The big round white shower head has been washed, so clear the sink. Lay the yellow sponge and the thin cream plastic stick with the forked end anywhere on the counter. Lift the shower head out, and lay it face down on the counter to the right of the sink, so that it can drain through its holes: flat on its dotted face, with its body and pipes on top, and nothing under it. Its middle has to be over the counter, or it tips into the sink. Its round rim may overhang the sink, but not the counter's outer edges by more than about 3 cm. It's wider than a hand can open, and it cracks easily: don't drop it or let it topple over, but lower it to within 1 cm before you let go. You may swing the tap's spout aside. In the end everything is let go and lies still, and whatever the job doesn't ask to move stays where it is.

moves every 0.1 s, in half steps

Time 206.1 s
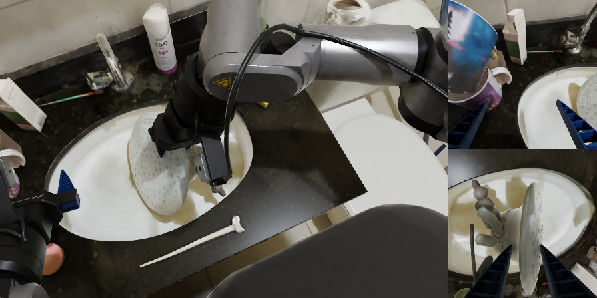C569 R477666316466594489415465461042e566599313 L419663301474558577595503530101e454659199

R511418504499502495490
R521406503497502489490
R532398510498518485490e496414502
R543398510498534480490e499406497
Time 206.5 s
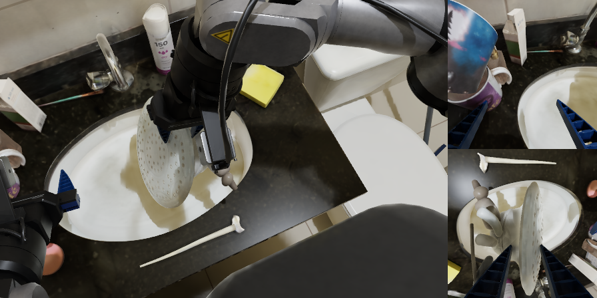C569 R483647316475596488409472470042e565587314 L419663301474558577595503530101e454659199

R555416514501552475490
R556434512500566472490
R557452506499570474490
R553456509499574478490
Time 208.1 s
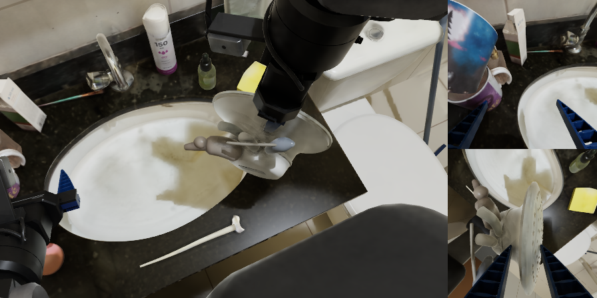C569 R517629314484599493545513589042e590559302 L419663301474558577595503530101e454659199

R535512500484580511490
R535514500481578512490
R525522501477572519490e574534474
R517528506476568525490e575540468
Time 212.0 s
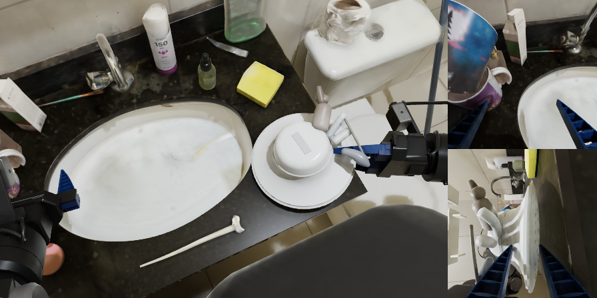C569 R549673316401508509508600498040e618606290 L419663301474558577595503530101e454659199

R503510499500500493490
R502512501500500493490
R502512501e508502491
R502510501e508504491
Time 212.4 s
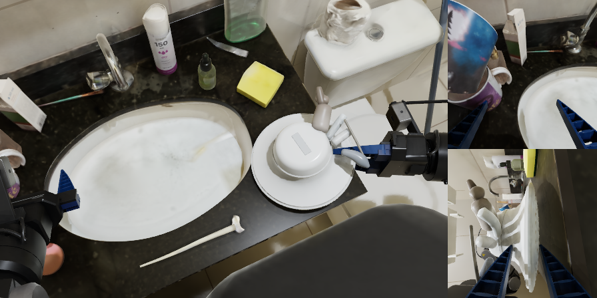C569 R549674316401510508510599498040e618606289 L419663301474558577595503530101e454659199

R502510501
R502510501
R502510501
R502510501
R502510501
R502510501
R502510501
R502510501
R502510501
R502510501
R502510501
R500506500500494493490
R500504500499488490490
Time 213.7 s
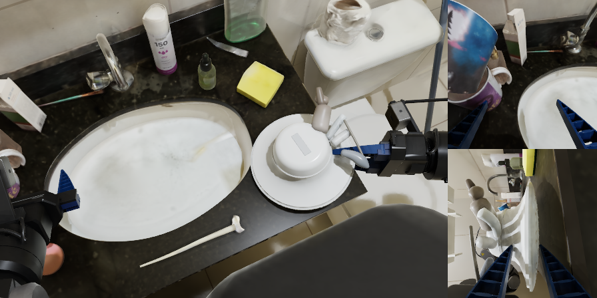C569 R549674316401512505512599498039e618605289 L419663301474558577595503530101e454659199

R502506501500484488490
R501506503500484488490
R500506507502488489490
R499504506502492492490
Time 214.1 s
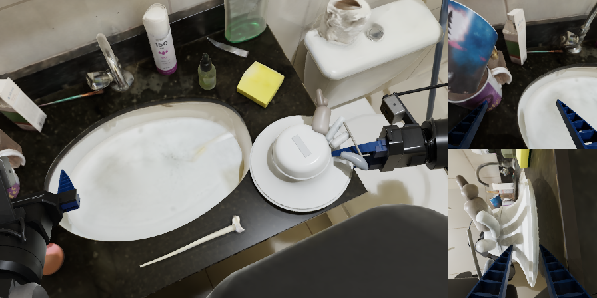C569 R549675316402519495519598499039e617603291 L419663301474558577595503530101e454659199

R500502504
R500502504
hold
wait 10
R506498501500500500514
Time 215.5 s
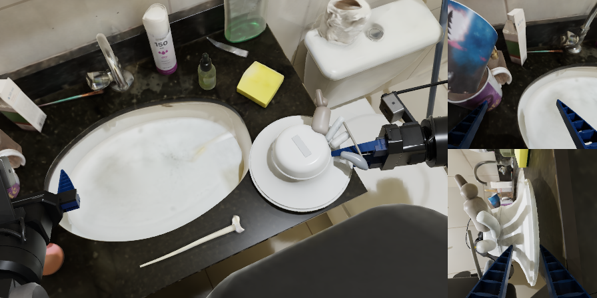C569 R549675316402520494520598499039e617603291 L419663301474558577595503530101e454659199

R513494501500500500507
R527496502
R536500503
R535494504
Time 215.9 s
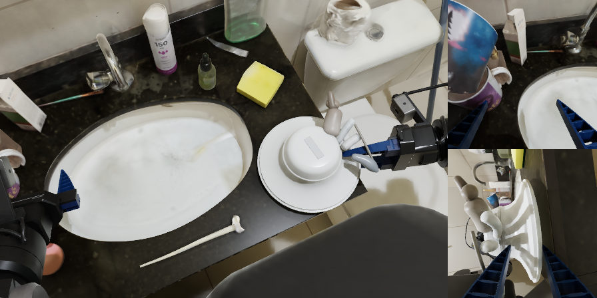C569 R556676316403522494522598499045e617604291 L419663301474558577595503530101e454659199

R534492506
R534494506
R531494507e508516486
R515492507e507510488
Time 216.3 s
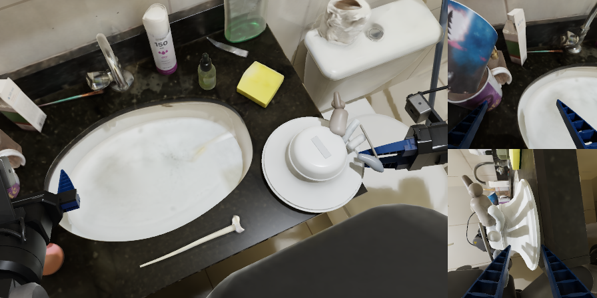C569 R563676316403522494522597499045e618606289 L419663301474558577595503530101e454659199

R502490508
R495490504
R494490506
R494490506
R494490506
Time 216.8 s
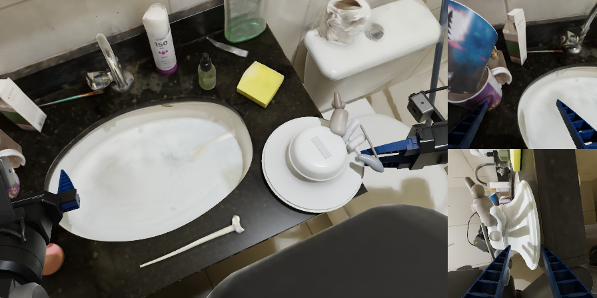C569 R563676316403522494522598499045e618606289 L419663301474558577595503530101e454659199

R495494504
R498496503
R496496502
hold
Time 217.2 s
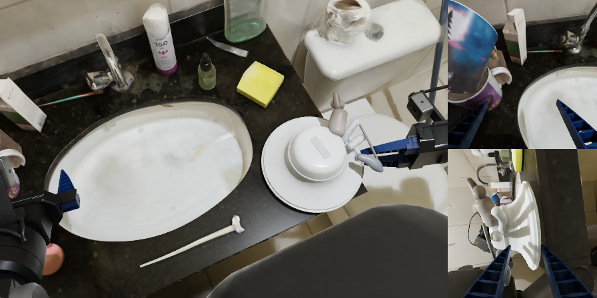C569 R563675316402521494521598499045e618607289 L419663301474558577595503530101e454659199

hold
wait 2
R502506501
R504512500
R514512499
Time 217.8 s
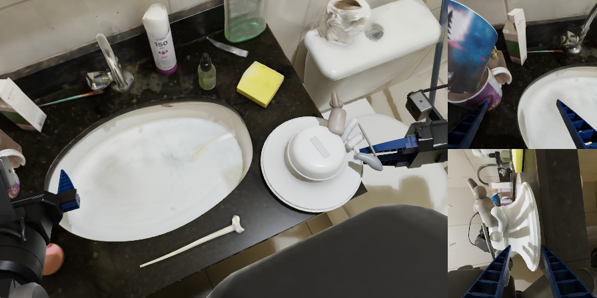C569 R563676317402520494520598500045e618608288 L419663301474558577595503530101e454659199

R522512499
R528508500
R529506501
R522504502
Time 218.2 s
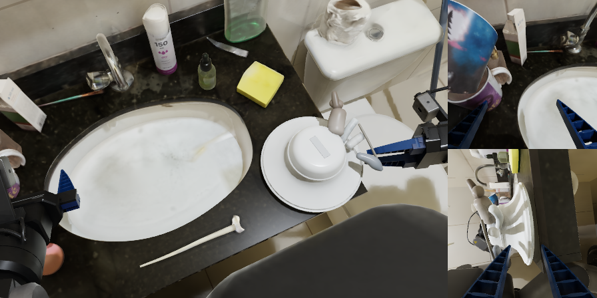C569 R567677317403522495522598500045e621612283 L419663301474558577595503530101e454659199

R512502500
R507504497
R507504497
R505502499
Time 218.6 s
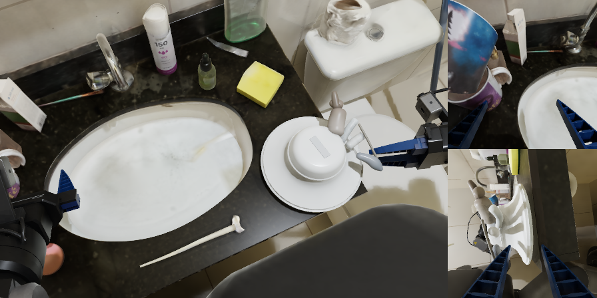C569 R567677317403522495522598499045e621613281 L419663301474558577595503530101e454659199

R504502498
hold
Re499494506
Re499494506
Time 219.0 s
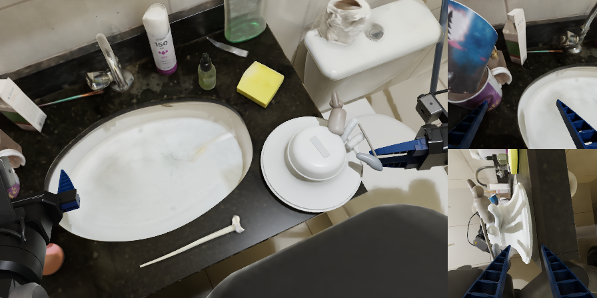C569 R567677317403522495522598499045e622614280 L419663301474558577595503530101e454659199

Re499494506
Re499494506
Re498494508
Re498492508
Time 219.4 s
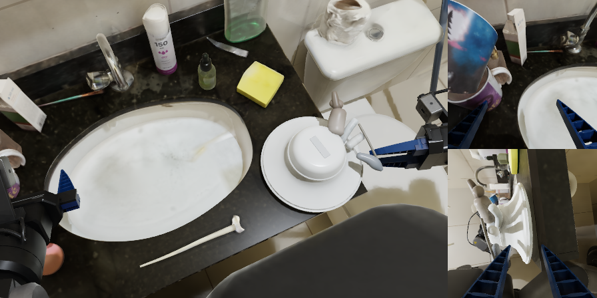C569 R568677317403522495522598500045e622614280 L419663301474558577595503530101e454659199

Re497492510
R500506500499500497460
R499512502501502494460
R499514502500504493470
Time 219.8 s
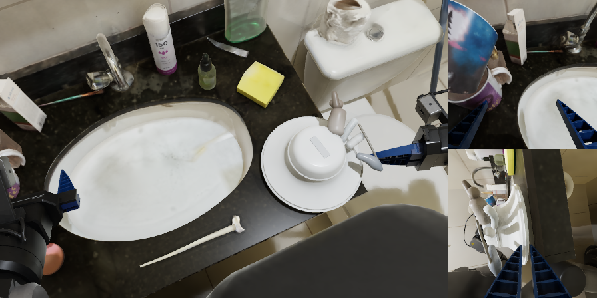C569 R568679317403525496525597499005e622613280 L419663301474558577595503530101e454659199

R500510500500502493490
R495506501
R491502499
R482500499
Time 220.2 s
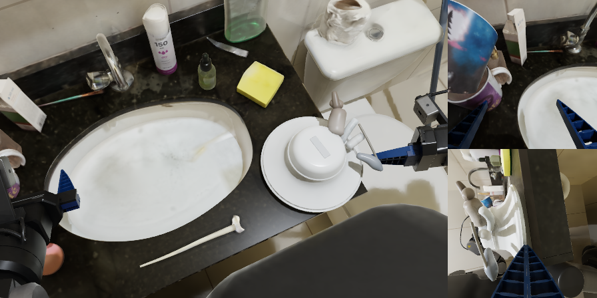C569 R566680317404527497527596499000e623612280 L419663301474558577595503530101e454659199

R476500497
R473498498
R472498500
R481498500
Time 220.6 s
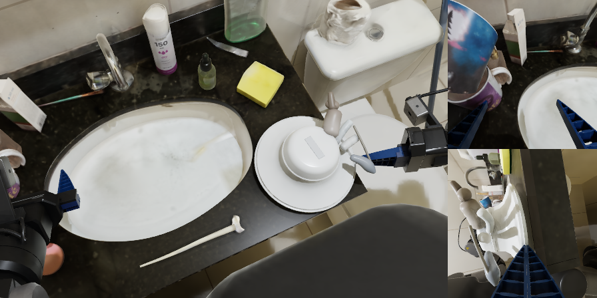C569 R562680316404527497527596499000e624610279 L419663301474558577595503530101e454659199

R493496500
R520494502502504497500
R542492504501506491500
R552492503500506488500
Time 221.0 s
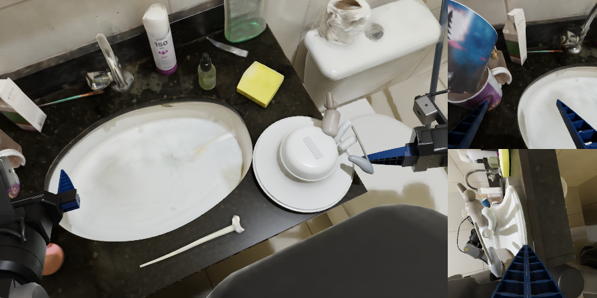C569 R567679317405531500531595498000e625607279 L419663301474558577595503530101e454659199

R549490504501508491500
R528494500500504496500
R508500498
hold
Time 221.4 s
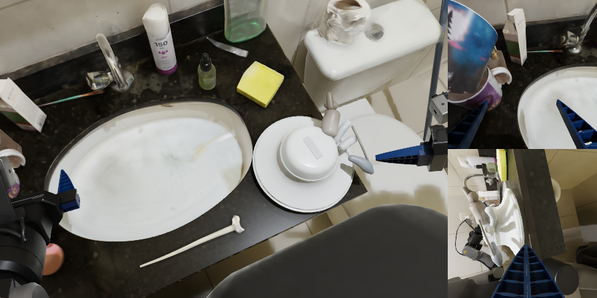C569 R572678317406534502534594497000e627604278 L419663301474558577595503530101e454659199

hold
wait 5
R518490501500506496540
R534480502499510490540
R545466499499510486540
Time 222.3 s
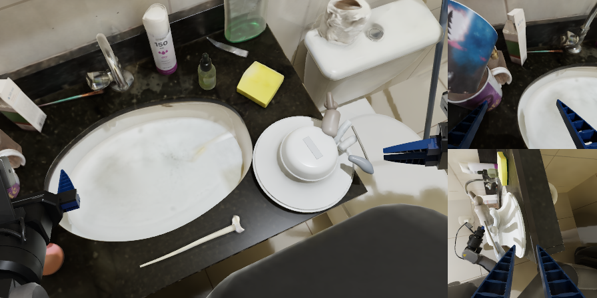C569 R576675318407537506537593496037e628597277 L419663301474558577595503530101e454659199

R540452499499512486540
R534442497498510485540
R525438494497506486540
R517450494497504489526
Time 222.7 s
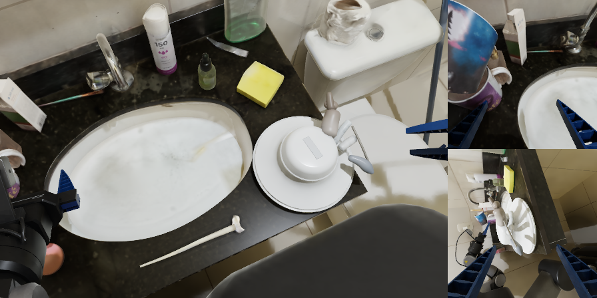C569 R581663319412545513545589494094e627578278 L419663301474558577595503530101e454659199

R514466492496504491511
R507486492
R503498495
R500502496
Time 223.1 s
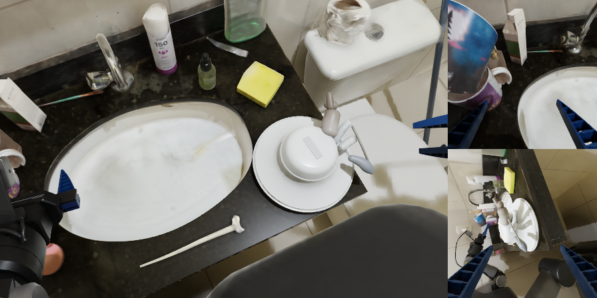C569 R582659319413548513547588492100e625572279 L419663301474558577595503530101e454659199

R502502497
R502502497
R502502497
hold
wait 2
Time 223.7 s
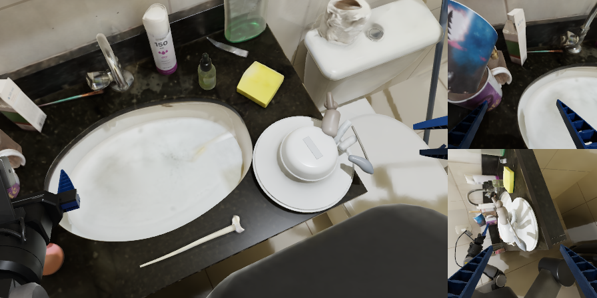C569 R583660318413548513548588492100e625572279 L419663301474558577595503530101e454659199

hold
hold
hold
hold
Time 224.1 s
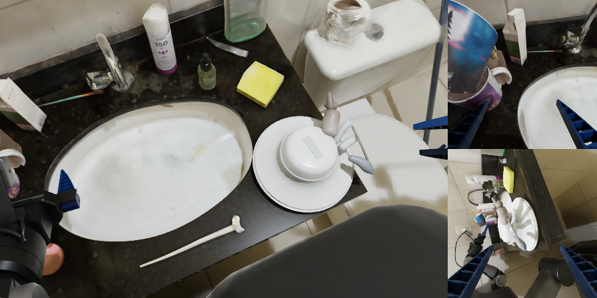C569 R583660318413548513548588492100e625572279 L419663301474558577595503530101e454659199

hold
hold
hold
hold
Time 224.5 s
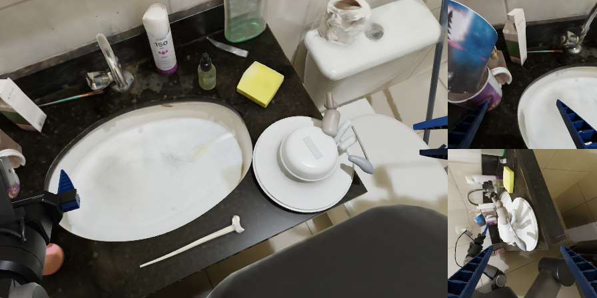C569 R583660318413548513548588492100e625572279 L419663301474558577595503530101e454659199

hold
hold
hold
hold
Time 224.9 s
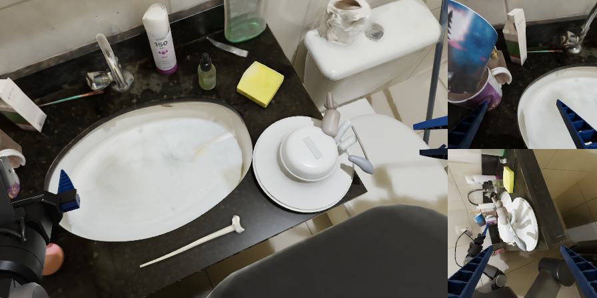C569 R583660318413548513548588492100e625572279 L419663301474558577595503530101e454659199

done
